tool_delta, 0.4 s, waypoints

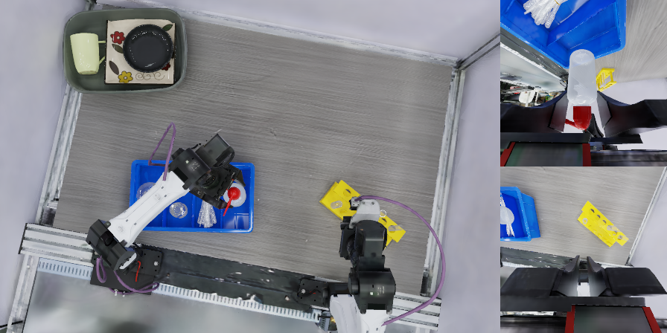R 252 1256 -15, 1 85 53, 100 0 -2, 16. L -35 1323 91, 30 94 -17, 50 0 86, 56. Camera 1526, 1 99 12, 100 -1 0

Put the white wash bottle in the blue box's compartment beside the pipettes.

R500500500500500500501 L513505547497500501459
